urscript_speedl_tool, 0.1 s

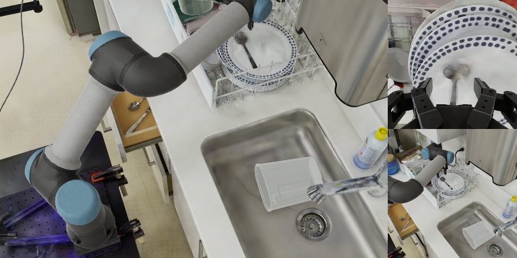R 163 1272 1143, 7 99 -14, 92 -1 39, 62. Camera 1419, 0 86 50, 100 0 0

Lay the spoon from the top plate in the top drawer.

speedl(in_tool([0.005, 0.005, 0.025, 0.00, 0.00, 0.00]), a=5)
rq_move(69)
